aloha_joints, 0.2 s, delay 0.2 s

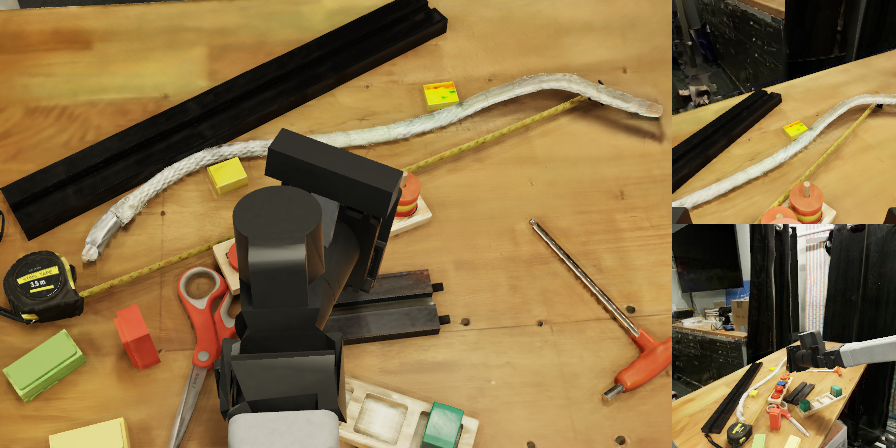R joints 8 110 90 2 22 11, 573 23 111, 92 -26 -28, -28 -96 -6, 32. Camera 150 -1 777, 52 5 -85, 9 -100 0
[0.140, 1.916, 1.567, 0.041, 0.393, 0.187, 0.43]

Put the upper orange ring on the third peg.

[0.183, 1.939, 1.568, 0.000, 0.458, 0.220, 0.29]
